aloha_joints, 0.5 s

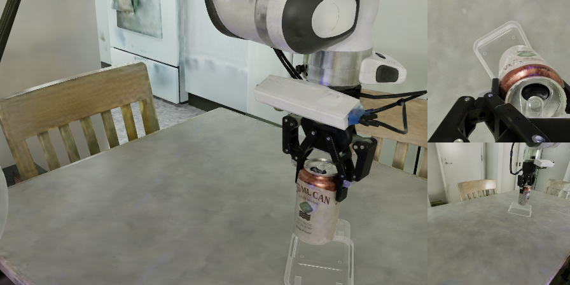R joints 17 17 -19 -124 9 139 -10, 557 -17 147, -2 1 -100, -1 100 1, 67. Camera -35 -377 538, 65 63 -43, 70 -71 0
[0.300, 0.288, -0.337, -2.171, 0.162, 2.433, -0.182, 0.76]

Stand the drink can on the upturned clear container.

[0.297, 0.326, -0.338, -2.142, 0.161, 2.452, -0.182, 0.76]
